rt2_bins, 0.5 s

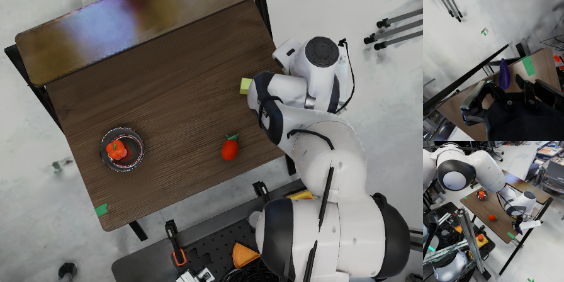R 565 -294 29, -1 1 -100, -90 44 1, 59. Camera 370 19 1317, 12 -5 -99, -37 -93 0

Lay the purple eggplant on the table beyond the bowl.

0 128 128 121 128 128 128 84
